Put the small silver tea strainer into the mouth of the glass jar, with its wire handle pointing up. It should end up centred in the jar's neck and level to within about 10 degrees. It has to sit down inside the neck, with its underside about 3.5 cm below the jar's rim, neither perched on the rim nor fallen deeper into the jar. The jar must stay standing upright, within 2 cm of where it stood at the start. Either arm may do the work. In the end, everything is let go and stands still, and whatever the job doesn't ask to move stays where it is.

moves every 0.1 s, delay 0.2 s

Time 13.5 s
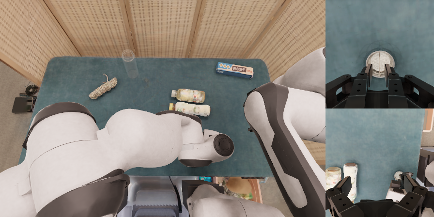C570 R580645296499600498502498400085e557561182 L549714266499600497598500481021e466572254

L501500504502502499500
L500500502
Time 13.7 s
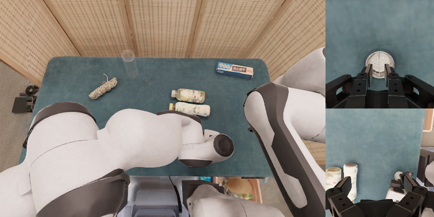C570 R580645296499600498502498400085e557561182 L549714267500600498598500479021e466572254

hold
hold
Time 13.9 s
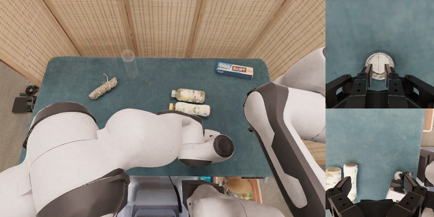C570 R580645296499600498502498400085e557561182 L549714267500600499598500478021e466572254

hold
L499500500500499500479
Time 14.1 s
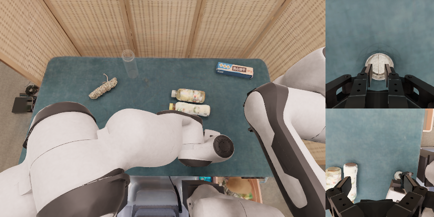C570 R580645296499600498502498400085e557561182 L549714267500600500598500478021e466572254

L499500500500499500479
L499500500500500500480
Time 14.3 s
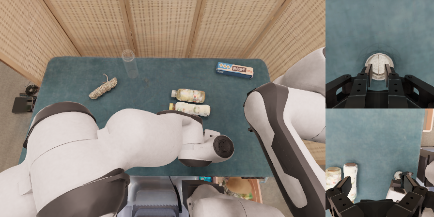C570 R580645296499600498502498400085e557561182 L549714267500600500598500478020e466572254

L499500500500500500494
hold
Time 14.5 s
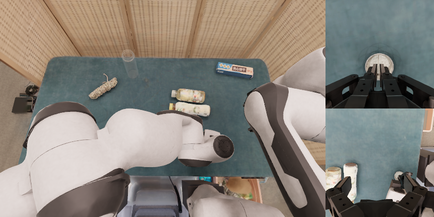C570 R580645296499600498502498400085e557561182 L549714267500600500598500478004e466572254

hold
hold
